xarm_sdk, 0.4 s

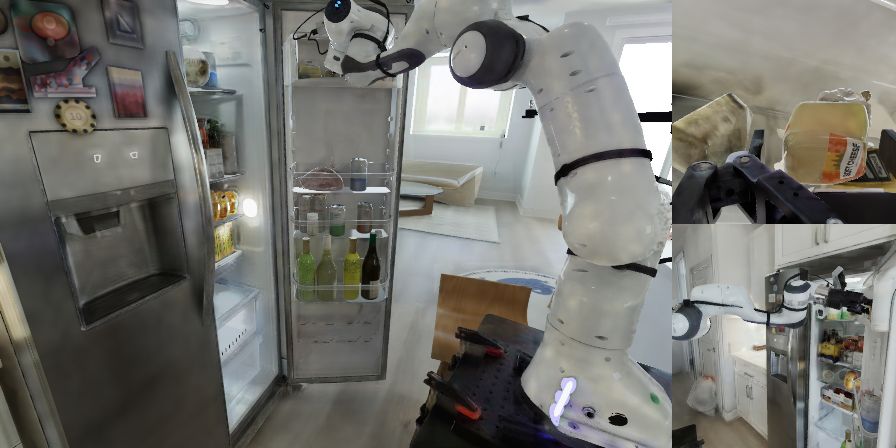R 750 -414 1511, 42 -87 -25, -81 -48 33, 83. Camera 73 629 1342, 55 -78 -30, -81 -58 2
arm.set_servo_cartesian([749.9, -414.0, 1510.7, 127.0, -65.2, -8.9])
arm.set_gripper_position(802)

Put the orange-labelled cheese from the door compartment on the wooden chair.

arm.set_servo_cartesian([750.3, -413.9, 1514.6, 126.5, -65.6, -8.7])
arm.set_gripper_position(803)
